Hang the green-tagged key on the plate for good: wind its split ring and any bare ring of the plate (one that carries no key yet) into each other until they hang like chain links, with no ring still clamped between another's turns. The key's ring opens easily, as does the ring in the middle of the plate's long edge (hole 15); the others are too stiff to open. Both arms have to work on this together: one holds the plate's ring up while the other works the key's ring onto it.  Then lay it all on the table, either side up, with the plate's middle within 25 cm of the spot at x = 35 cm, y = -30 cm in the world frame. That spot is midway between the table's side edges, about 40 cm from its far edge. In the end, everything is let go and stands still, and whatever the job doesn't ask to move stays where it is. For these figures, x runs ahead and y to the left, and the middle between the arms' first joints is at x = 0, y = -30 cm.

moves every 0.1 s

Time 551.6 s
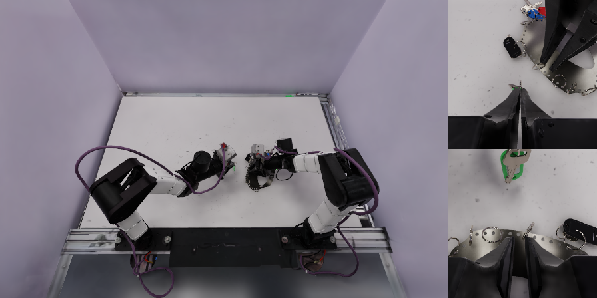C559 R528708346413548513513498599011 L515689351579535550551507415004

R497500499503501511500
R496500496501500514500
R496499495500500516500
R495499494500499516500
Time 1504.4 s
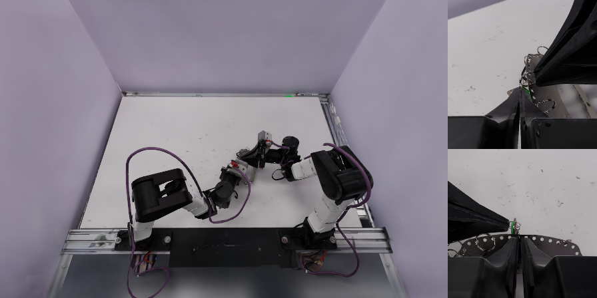C559 R517687349402508517518509598002 L515684351532508594591525467002

R495504493492498500499
R495504493493498500499
R495504493494498500499
R496504493495497500499
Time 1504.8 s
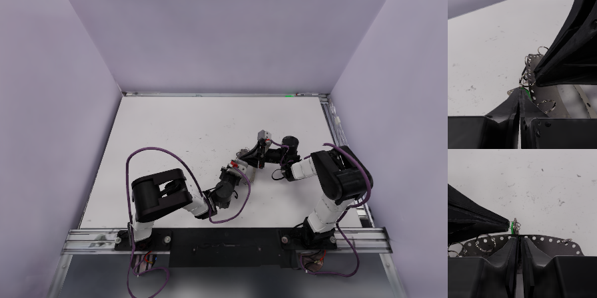C559 R516687349402509518519512597002 L515684351531508595591525468002

R497503493496497499499
R498503494497497499499
R498503494498497500499
R499502494 L502498499
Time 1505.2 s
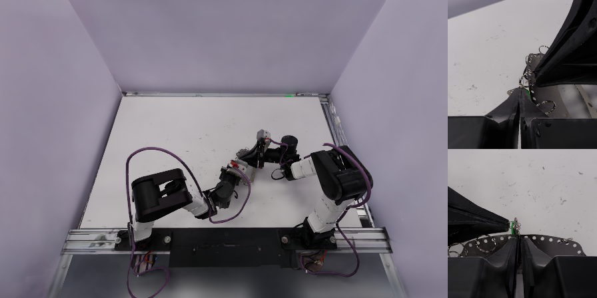C559 R516687349402510517519515597002 L514684351531509595591525468002

R499502493 L502498499
R499502494 L501498500
R499502494
R499502494
R499502494
R499502495
R500502495
R500502495
R500502495
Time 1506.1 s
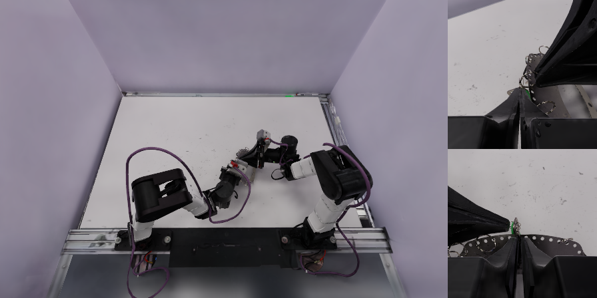C559 R516687349402509517518515597002 L514684351531509595591525468002

R500502495
R500501496
R500501496
R500501496
R500501497
R500501497
R500501498
R500501498
R500501498
R500501498
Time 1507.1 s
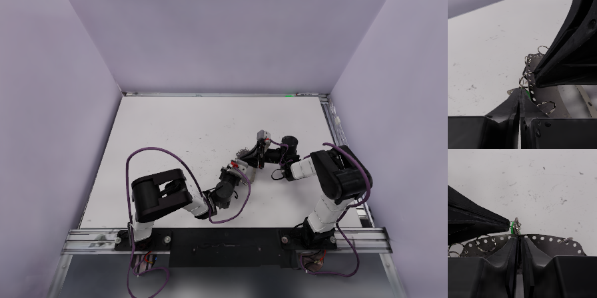C559 R516687349402509517518514597002 L515684351531509595591525468002

R500501498
R500501498
R500501498
R500501498
R500501498
R500501498493500499499
R501501498488500498499 L500499500
R500501498488500498499
R500500498489500498499
R500500498491500499499
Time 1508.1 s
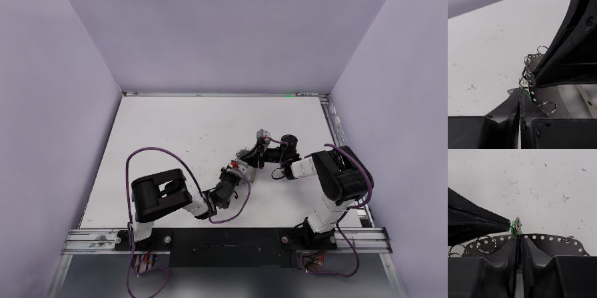C559 R516687349402511516518518597002 L515684351532509594591525467002

R500500499493500499499
R500500499494500499499
R500500499494500499499
R500500499494500499499
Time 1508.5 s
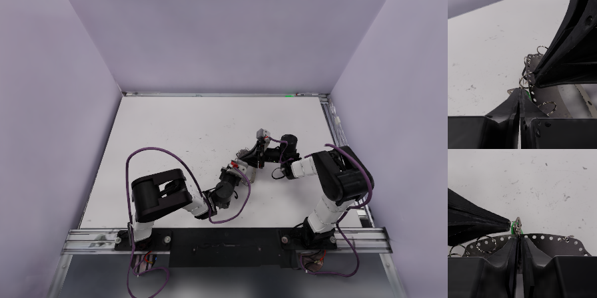C559 R516687349402511516518520596002 L515684351532509594591525467002

R500500499494500500499
R500500499495500500499
R500500499495500500499
R500500499495500499499
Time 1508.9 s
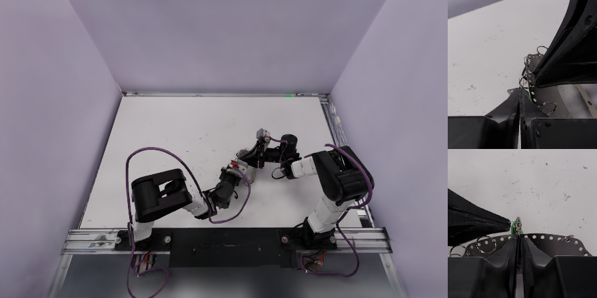C559 R516687349402511516518520596002 L515684351532509594591525467002

R500500499495500499499
R500500499495500499499
R500500499490500499499
R500499499485500498499 L500498500
R500499499485500498499
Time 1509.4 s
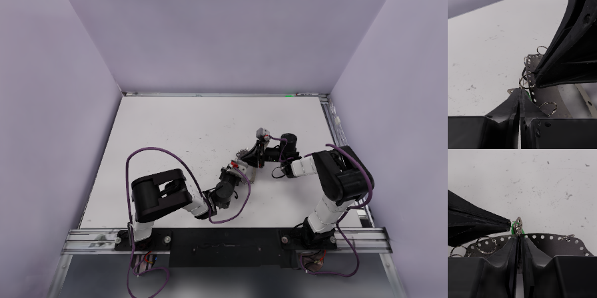C559 R516687349402512515517524595002 L515684351532509594591525467002

R501499498488500499499
R501499498491501499499
R501499498494501499499
R500499498494501499499
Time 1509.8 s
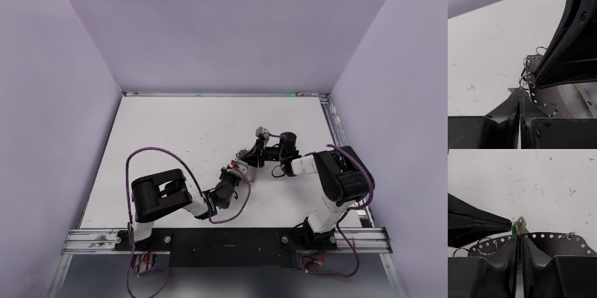C559 R516687349402513514517529594002 L515684351532509594591525467002

R500499499495501499499
R500499499495500500499
R500499499496500500499
R500499499496500500499
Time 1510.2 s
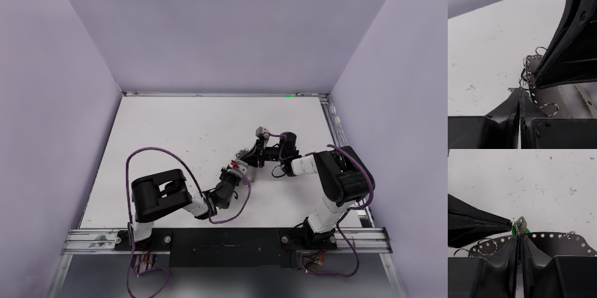C559 R516687349402513514518530594002 L515684351532509594591525467002

R500499500496501499499
R500499500496501499499
R500499500496501499499
R501499500496501499499 L500498499
R501500501496500500499 L500497499
R501500501496500500499 L500498499
R500500501496500499499 L500498499
R499501500496500499499
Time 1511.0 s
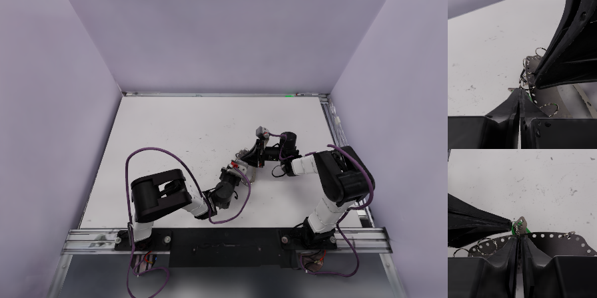C559 R516687349402513514517530594002 L515684351532509594591525467002

R499501500496501499499
R500501500497501499499
R501501501497501499499
R501502502497501499499 L500499498
R501502502497501499499 L499498497
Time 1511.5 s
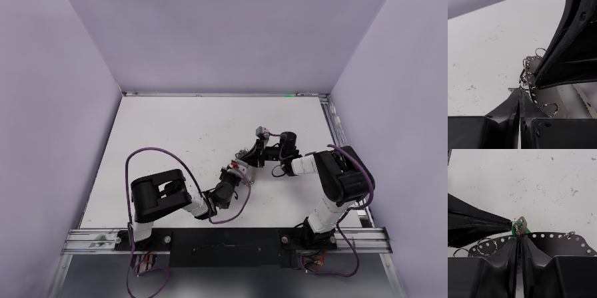C559 R516687348402513513517530594002 L515683351531508595591525467002

R501502502497501499499 L499498498
R500502503497501499499 L499499498
R500503503497502499499 L500499499
R500503503496502499499
R500503503496502499499
R501503503497502499499
R501503503497502499499
R501503503497502499499
R500503503497502499499
R500503503497502499499
R500503503497502499499
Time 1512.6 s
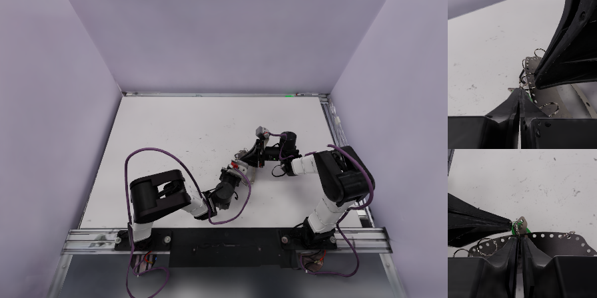C559 R516686348402513512516531594002 L515683350531509595591525468002

R500503504497502498499
R500503504497502498499
R501504505497502498499 L499499500
R501505506497502498499 L499498499
R501504506497502498499 L499498499
R501505505497502498499
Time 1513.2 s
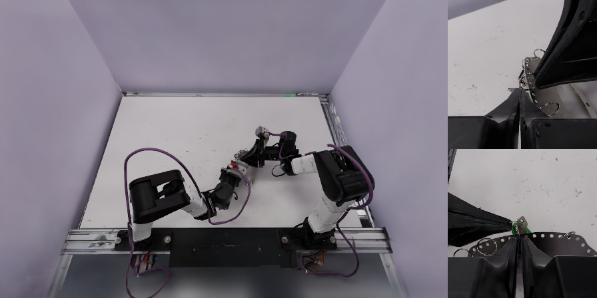C559 R516686348401512511514531594002 L515683350532509595591525467002

R501505505498503498499
R501505505498503498499
R501505505498503498499
R501505505498503498499
R501505506498503498499
R501505506498503498499
R501505505498503498499
R501505506498503498499
R501505506498503498499
R501505506498503498499
R501505506498504498499
R501505507498504498499 L500499499
R501506508498504498499 L500498499
R501506508498504498499 L500498499
R501506508498504498499 L500498499
R501505508498504498499 L500498499
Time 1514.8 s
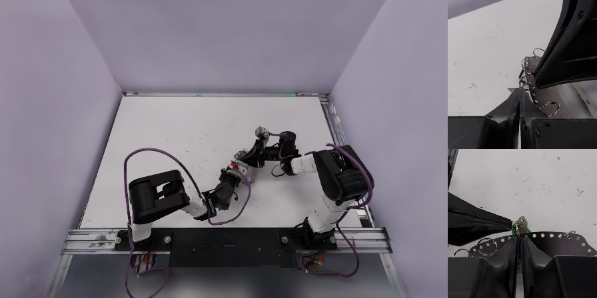C559 R516686347401512510513532594002 L515683350532509594591526467002

R501505508498504498499 L500497499
R501504509498504498499 L500497500
R501505509498504498499 L500497500
R501505509499505498499 L500497500
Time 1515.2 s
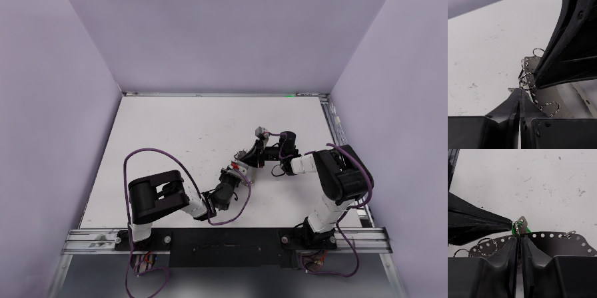C559 R516686347401512509513532594002 L515683349532509594591526467002

R501505509499505498499 L500497500
R502505509499505497499 L500497500
R502505509498505497499 L501498500
R502505509498505497499 L501498500
R502505509498505497499 L501498500
R502505509498505497499 L501498501
R502505510499505497499 L500497500
R502506510499505497499 L500497499
R502506510499505497499 L500497499
R502506510499505497499 L500497499
R502506510499505497499 L500497499
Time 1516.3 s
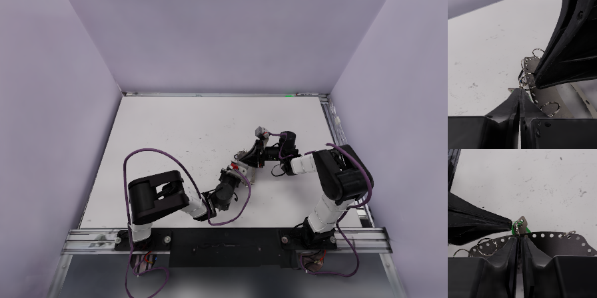C559 R516686347401512508512532594002 L514683349532509594591526467002

R502506511499506497499 L500497499
R502506511499506497499 L500497499
R502506511499506497499 L500497500
R502506511499506497499 L500497500
R502506511499506497499 L500498500
R502506511499506497499 L500498500
R502506512499506497499 L500498501
R502506512499506497499 L500498501
R502506512499506497499 L500498501
R502506512499506497499 L500498500
R502506512499506497499 L500497499
R502507513499506497499 L500496498
R502506513499506497499 L500496498
R502506513499507497499 L500496499
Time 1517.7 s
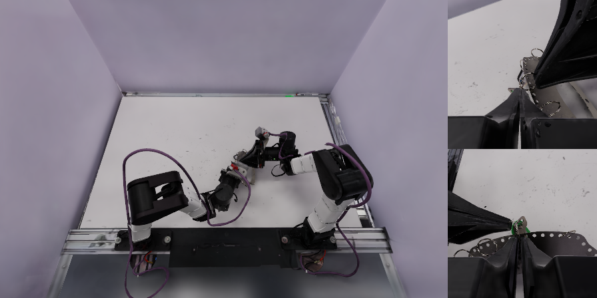C559 R516686346401511507510533594002 L514683348532509594591526467002

R502506514499507497499 L500496500
R502506514499507497499 L500496500
R502506514499507497499 L500496500
R502506514499507496499 L500496500
R502506514499507496499 L500496500
R502506514499507496499 L500496501
R503506514499508496499 L500497501
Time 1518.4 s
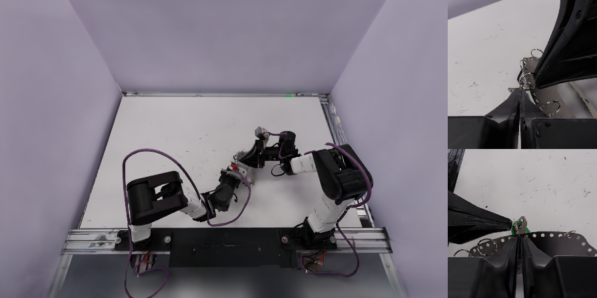C559 R516686346401511506510533594002 L514683348532509594591526467002

R503507514500508496499 L501497500
R503507514500508496499 L501497500
R503507514500508496499 L501497501
R503507514500508496499 L500497501
R503507515500508496499 L500496499
R503507515500508496499 L500496498
R503507515500508496499 L500496498
R503507515500508496499 L500496499
R503507516500508496499 L500496499
R503507516500508496499 L500496500
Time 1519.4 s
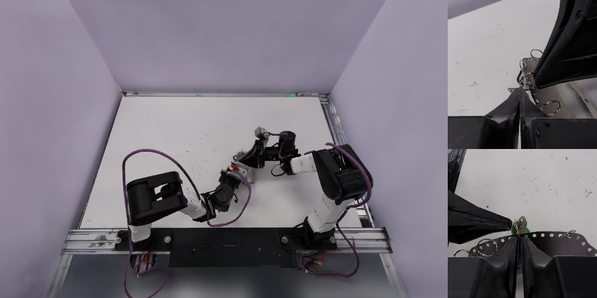C559 R516686346401511506509534594002 L514682348532509594591526467002

R503507516500508496499 L500497500
R503508517500509496499 L500497500
R503508517500509496499 L501497500
R503508517500509496499 L500497500
R503508517500509496499 L501497500
R503508517500509496499 L501497500
R503508517500509496499 L501497501
R503508517500509496499 L501497501
R503508517500509496499 L501497500
R504508517500509496499 L501498502502500499498
R503508517500509496499 L501499505502500501498
R503508517500509496499 L501500506503500503498
R503508517500509496499 L502501508503500505498
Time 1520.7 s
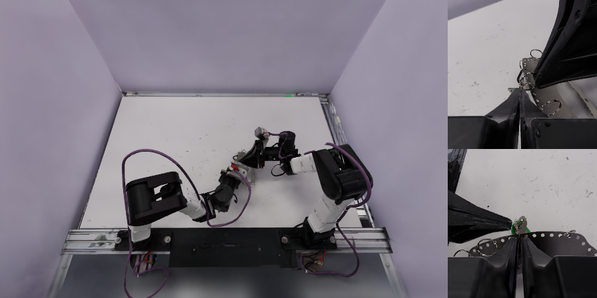C559 R516686346401511505509534594002 L514682348532509594590528467002

R503508517500509496499 L502502510504500506498
R503508517500509496499 L503503512504500506498
R503508517500509496499 L504503510503500505498
R503508517500509496499 L504503509503500503498
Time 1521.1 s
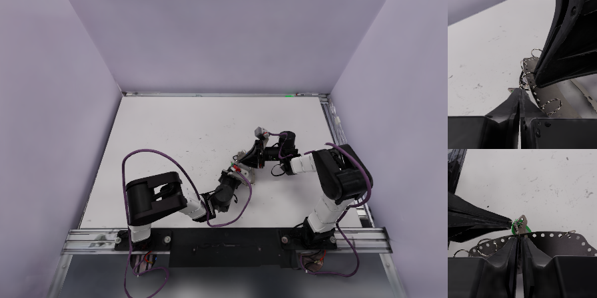C559 R516686346401511505508533594002 L514682348532510594588533466002

R504508517500509496499 L504502509
R503508517500509496499 L504503509
R503508517500509496499 L504503509
R503508517500509496499 L504503509
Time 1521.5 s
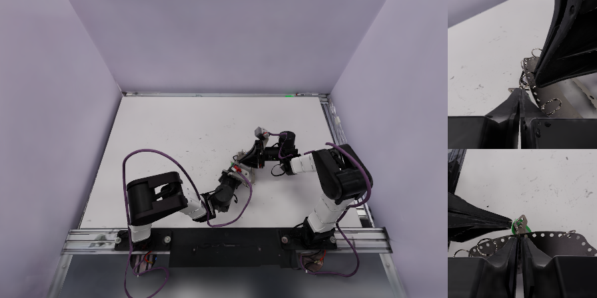C559 R516686346401511506509534594002 L514683348532509594588535466002

R504507516500509496499 L504502509
R503505515500508496499 L504500507
R503504513500507497499 L503498504
R502503511500505497499 L502497502
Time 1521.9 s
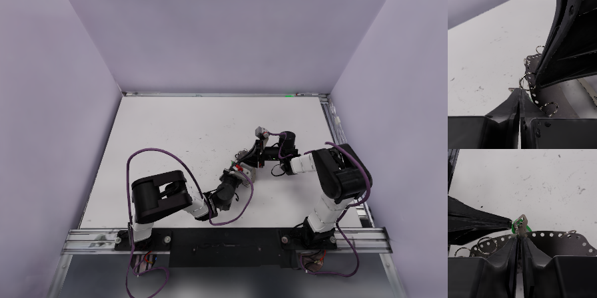C559 R516687348401512509513534593002 L515684350531509595587536468002

R502503510500505498499 L502497501
R502502510500505498499 L502497500
R501503509500504498499 L502497500
R501502509500504498499 L502497500
R501502509500504498499 L502497500
R501502509500504498499 L501497500
R501502509500504498499 L501497500
R501502509500504498499 L501497500
R501502509500504498499 L501497500
R501502509500504498499 L501497500
R501502509500504498499 L501496500
R501502509500504498499 L501497500
R501502509500504498499 L502497499
R501502509500504498499 L504498499
R501502509500504498499 L504498499
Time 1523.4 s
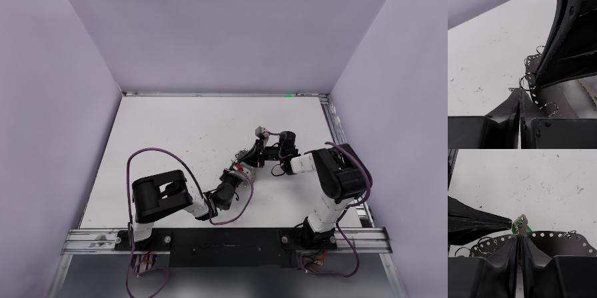C559 R516687348401512510514534593002 L515684350531509595588536468002

R501502509500504498499 L503497499
R501502508500504498499 L502497498
R501502508500504498499 L502497498
R501502508500504498499 L502498498
R501502508500504498499 L502498498
R501502508500504498499 L502498499
R501502508500504498499 L501498499
R500502508500504498499 L501498500
R500502508500504498499 L501498500
R501502508500504498499 L500498500
R501502509500504498499 L500498500
R501502509500504498499 L500498500
R500502508500504498499 L500498500
R501502508500504498499 L500498500
R501502508500504498499 L500498500
R501502509500504498499 L502498500
R501502508500504498499 L503498499
R501502508500504498499 L503498499
R501502508500504498499 L503498500
R501502508500504498499 L503498500
R501502508500504498499 L503498499
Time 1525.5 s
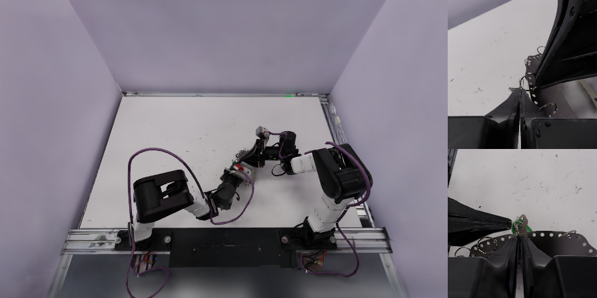C559 R517687348401512510514534593002 L516684350531508595588535468002

R500502508500504498499 L502498499
R500502508500504498499 L502499499
R501502508500504498499 L502499499
R501502508500504498499 L502498499
R501502508500504498499 L502498499
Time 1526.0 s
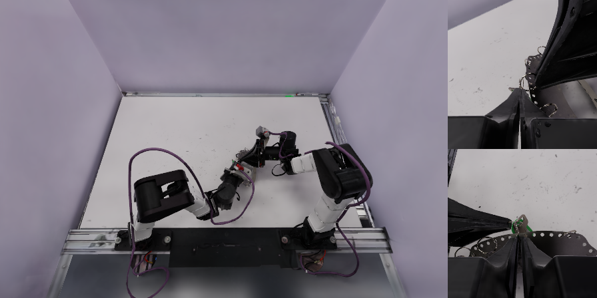C559 R517687348401512510514534593002 L516684350530508595588535469002

R501502508500504498499 L501498499
R501502508500504498499 L501499499
R501502508500504498499 L501499499
R500502508500504498499 L501498499
R501502508500504498499 L501498499
R501502508500504498499
R501502508500504498499 L503499499
R501502508500504498499 L504499499
R501502508500504498499 L504499499
R501502508501504498499 L504499499
R500502508501504498499 L504499499
R500502508501504498499 L504499499
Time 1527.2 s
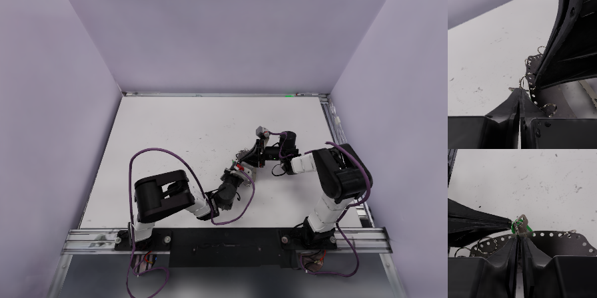C559 R517688348401513510514534593002 L516684350530508595588535469002

R501502509501504498499 L503499499
R501502509501504498499 L503499499
R501502508501504498499 L503499499
R500502508501504498499 L503499499
R500502508501504498499 L503499499
R500502508501504498499 L503499499
R500502508501504498499 L503499499
R500502508501504498499 L503499499
R500501508501504498499 L502499499
R500501508501504498499 L502499499
R500501508501504498499 L502499499
R500501509501504498499 L504499499
R500501509501504498499 L505500498
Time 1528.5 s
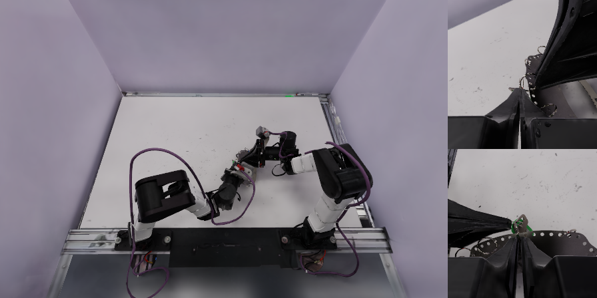C559 R517688348401513511515535593002 L516684350529508595588535470002

R500501509501504498499 L505500498
R499501509502503498499 L504499498
R499500508503503498499 L503498498
R498500509503503498499 L503498498
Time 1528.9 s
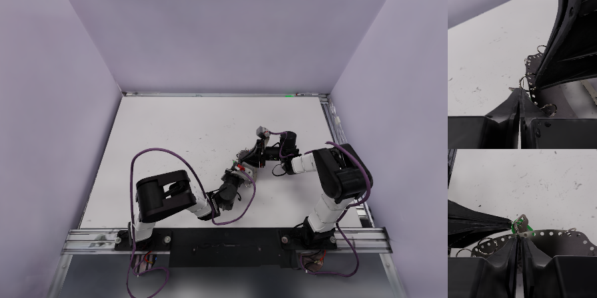C559 R517688348401513511515536592002 L516684350530508595588535469002

R498499509503503498499 L503498499
R498499509503503498499 L503498499
R498499509503503499499 L503498499
R498499509504503499499 L502497499
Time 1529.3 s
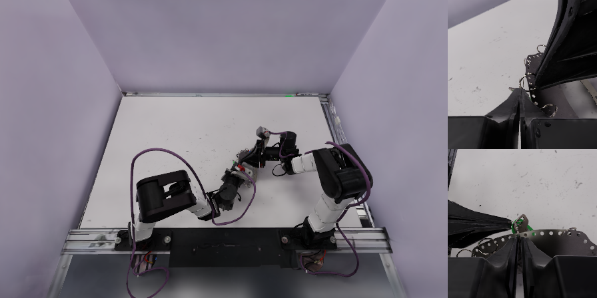C559 R518688348401513511515537592002 L516685350530508595588536469002

R498499509504503499499 L502497499
R498499509504503499499 L502498499
R498499509504503499499 L502497500
R498499510504503499499 L502497500
R498499510504503498499 L502497500
R498499510504503498499 L503498499
R498499510504503498499 L504499499
R498499510504503498499 L504499499
R497499510504504498499 L504499499
R497499510504504498499 L503498499
